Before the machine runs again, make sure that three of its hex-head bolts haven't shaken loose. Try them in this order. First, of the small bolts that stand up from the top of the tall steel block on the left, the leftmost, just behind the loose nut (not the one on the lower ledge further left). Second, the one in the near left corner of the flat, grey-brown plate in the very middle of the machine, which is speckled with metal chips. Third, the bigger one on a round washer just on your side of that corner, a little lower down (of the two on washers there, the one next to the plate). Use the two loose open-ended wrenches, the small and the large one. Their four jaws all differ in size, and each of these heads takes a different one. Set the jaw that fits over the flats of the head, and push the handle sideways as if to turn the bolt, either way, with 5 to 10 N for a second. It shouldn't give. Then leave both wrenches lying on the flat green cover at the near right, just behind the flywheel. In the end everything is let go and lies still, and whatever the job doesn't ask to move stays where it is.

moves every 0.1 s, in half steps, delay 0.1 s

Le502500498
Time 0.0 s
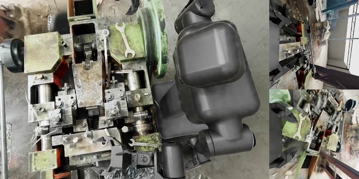C576 R482690395452582468447501585094e582656425 L452692228404529504504499600095e572720230

L500500504498502500500e504498490
L502498508494506500500e509496478
L503500514492508500500e514494467
L505500520492510502500e520490457
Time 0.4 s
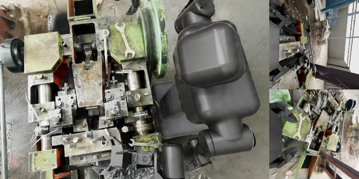C576 R482690395452582468447501585094e582656425 L453691229404528506507501600095e573720227

L507504526492512500500e524486449
L511508527492514498500e523480439
L516508531492516498500e525474433
L520514531492516496500e529468429
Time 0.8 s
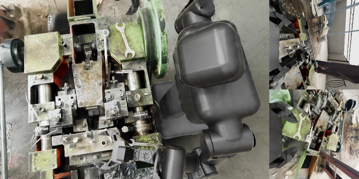C576 R482690395452582468447501585094e582656425 L454691236405528514517506598095e577716216

L526518535492518494500e526460425
L532522536494518492500e526452421
L536526536496518490500e524444419
L540532534497516486500e520436419
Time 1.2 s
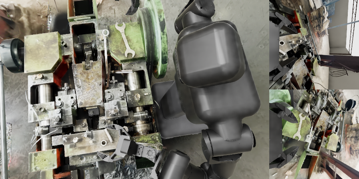C576 R482690395452582468447501585094e582656425 L460694244409532526530509595095e582707200

L546536532499514482500e514428421
L551540528501514478500e510422425
L555544521501510474500e507416430
L555544511501506472500e499410436
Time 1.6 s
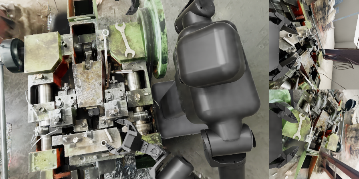C576 R482690395452582468447501585094e582656425 L470701252418544536541503591095e585692184

L556546505501502470500e493406442
L556548497498498466500e485402449
L558548491498496464500e478402457
L557548483496492462500e474404465
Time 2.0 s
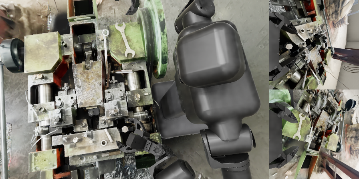C576 R482690395452582468447501585094e582656425 L482710253430562537541492591095e583673172

L555548477492490462500e469406473
L553544471490488464500e465410480
L554544467488486465500e463414488
L552540465486484465500e460420494
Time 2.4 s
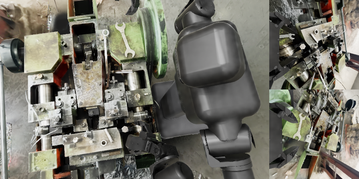C576 R482690395452582468447501585094e582656425 L494720248447580528530487594095e577653167

L552536465484484467500e458424498
L546528458483486471500e464432504
L542522462485488473500e466442506
L536518464485486477500e468450508
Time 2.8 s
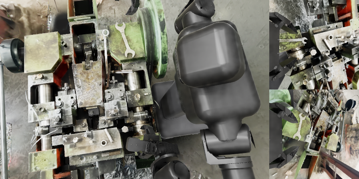C576 R482690395452582468447501585094e582656425 L505726241466593514517491598095e569639167

L533516468487488481500e472460509
L527512477489492485500e478470507
L519508481491494488500e482478507
L510504490494496494500e490486504
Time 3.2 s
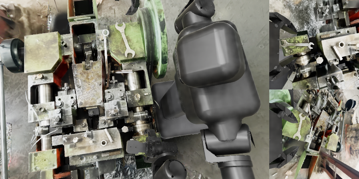C576 R482690395452582468447501585094e582656425 L511729235478597503508498600095e564631168

L502502494e496494502
hold
hold
hold
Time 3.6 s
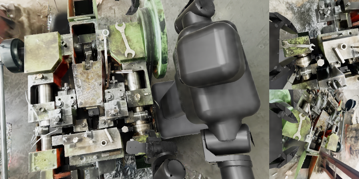C576 R482690395452582468447501585094e582656425 L512730234479598501507500600095e562630169

hold
L500506502500502500460
L500512502500502500460
L500512500500500500460
L500512498500500500460
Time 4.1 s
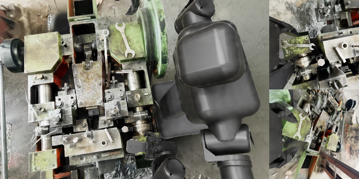C576 R482690395452582468447501585094e582656425 L512731234479598501508500600066e561630169

L500514500500500500474
L500514500500500500484
L500510498500500500494e500512498
L500508498
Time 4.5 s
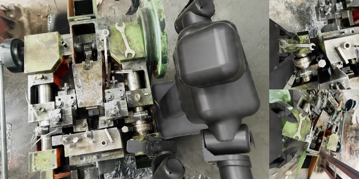C576 R482690395452582468447501585094e582656425 L512733234479598501508500600034e560631169

L498506500
hold
hold
hold
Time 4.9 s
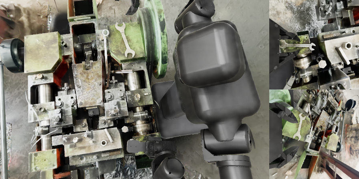C576 R482690395452582468447501585094e582656425 L512734234479598501508500600033e560632169

hold
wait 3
L500500500500500500467
L500498500500500500467
L500498500500500500477
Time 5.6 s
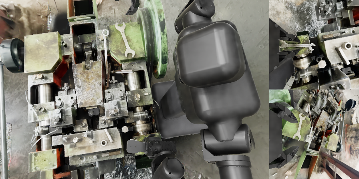C576 R482690395452582468447501585094e582656425 L512734234479598501508500600018e560632169

L500500500500500500488
L502500500500500500488
L502500500500500500488
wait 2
L500486500
L500472500
L474440493500510500490
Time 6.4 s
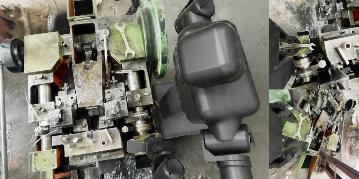C576 R482690395452582468447501585094e582656425 L512732234480598501508500600013e560631169

L451416486500520500490
L412416470498528506490e487434521
L402430467498532506490e469436528
L408456466498530504490
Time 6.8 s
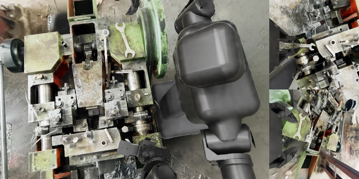C576 R482690395452582468447501585094e582656425 L502718232481598506525499597013e560621172

L421478472498526502490
L437492479498522500490
L437492481498522502490
L433494479500526500490
